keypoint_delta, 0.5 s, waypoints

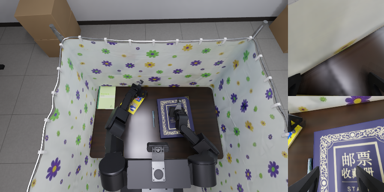R 200 1120 387, -17 75 64, 98 21 1, 52. L -39 1264 615, 36 73 58, 84 1 -54, 97. Camera 1289, -1 92 40, 100 1 0

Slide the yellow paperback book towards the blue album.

R500500501504501498496499498 L494512491496507500483507494
